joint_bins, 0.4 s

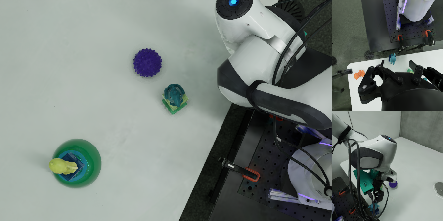R joints 0 -7 -28 -152 -12 125 -8, 274 -173 261, -35 6 -94, 19 98 0, 88. Camera 415 59 1363, 1 -4 -100, -92 -40 0

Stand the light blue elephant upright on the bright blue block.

done
